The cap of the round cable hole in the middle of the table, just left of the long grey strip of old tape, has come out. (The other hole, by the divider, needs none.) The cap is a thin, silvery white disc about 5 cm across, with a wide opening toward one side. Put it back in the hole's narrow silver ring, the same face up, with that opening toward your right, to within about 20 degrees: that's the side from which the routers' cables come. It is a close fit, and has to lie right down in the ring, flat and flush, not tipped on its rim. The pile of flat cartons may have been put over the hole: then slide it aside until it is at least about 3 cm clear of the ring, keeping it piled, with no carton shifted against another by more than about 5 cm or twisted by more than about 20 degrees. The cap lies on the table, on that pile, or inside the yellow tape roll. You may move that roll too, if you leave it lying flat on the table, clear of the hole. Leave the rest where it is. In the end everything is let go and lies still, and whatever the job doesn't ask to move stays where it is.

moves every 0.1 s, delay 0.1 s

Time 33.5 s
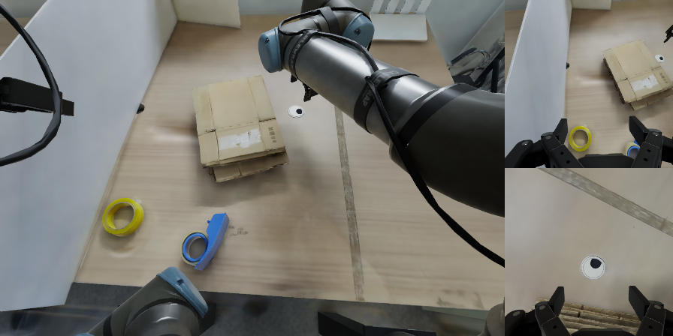C564 R532645388500600500538500408087 L418566309503587548600502491088

done
